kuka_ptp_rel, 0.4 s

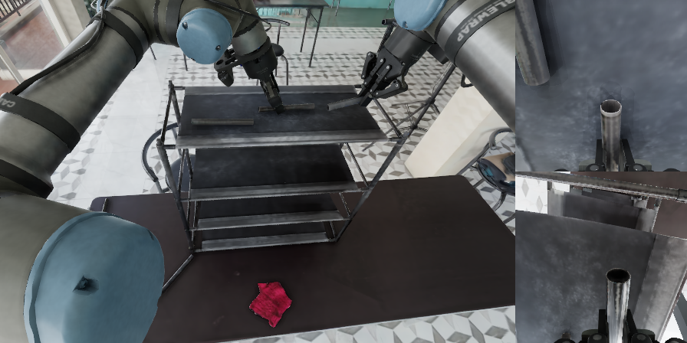R joints -83 -97 -71 -96 107 89, 565 -342 617, 7 27 -96, -99 -13 -11, 15. L joints -111 -124 -45 -91 64 -113, 621 -154 562, 0 -44 -90, 100 0 0, 14. Camera 74 -4 945, 65 -13 -75, -13 -99 6

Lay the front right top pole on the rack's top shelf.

R: PTP_REL {A1 -1.88, A2 -2.40, A3 -0.95, A4 0.51, A5 6.34, A6 3.59}
R: GRIP(0.0)
L: GRIP(0.4)
